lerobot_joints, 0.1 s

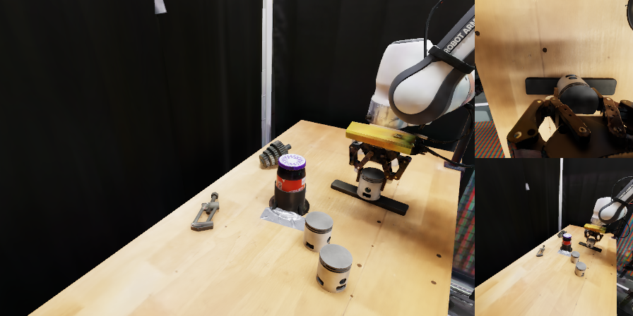R joints 4 19 -12 -134 12 155 75, 510 -85 54, 1 0 -100, 100 -7 1, 58. Camera 412 612 475, 53 -69 -48, -80 -60 -3
{"j1.pos": 3.9, "j2.pos": 18.9, "j3.pos": -12.5, "j4.pos": -134.3, "j5.pos": 11.8, "j6.pos": 154.5, "j7.pos": 75.1, "grip.pos": 66}

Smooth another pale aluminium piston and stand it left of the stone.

{"j1.pos": 4.0, "j2.pos": 23.2, "j3.pos": -12.7, "j4.pos": -127.3, "j5.pos": 11.3, "j6.pos": 150.9, "j7.pos": 76.5, "grip.pos": 20}
